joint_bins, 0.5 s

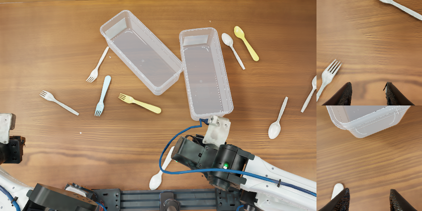R joints 65 64 46 -62 27 78, 154 -107 132, 47 -6 -88, -27 -96 -8, 39. L joints 63 71 52 -54 25 64, 171 441 135, 48 5 -87, -3 -100 -7, 34. Camera 21 29 903, 31 0 -95, -2 -100 0

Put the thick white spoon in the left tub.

133 183 164 123 79 162 101 132 196 187 101 84 185 87
